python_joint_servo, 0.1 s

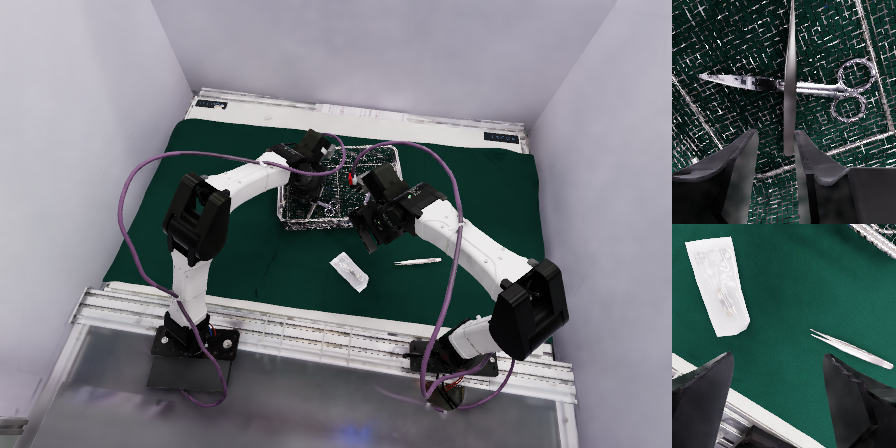R joints 38 83 67 -51 0 1, 242 -119 139, 31 23 -92, 60 -80 0, 62. L joints -32 120 93 -40 -7 -13, 398 68 59, 39 -11 -91, -30 -95 -2, 27. Camera -159 -41 932, 48 3 -88, 6 -100 0
right.servo_j([0.658, 1.448, 1.173, -0.891, 0.000, 0.013])
right.gripper.move(0.062)
left.servo_j([-0.559, 2.089, 1.617, -0.692, -0.119, -0.232])
left.gripper.move(0.027)

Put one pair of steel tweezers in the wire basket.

right.servo_j([0.661, 1.452, 1.172, -0.889, 0.004, 0.015])
left.servo_j([-0.564, 2.098, 1.613, -0.701, -0.105, -0.226])
left.gripper.move(0.026)
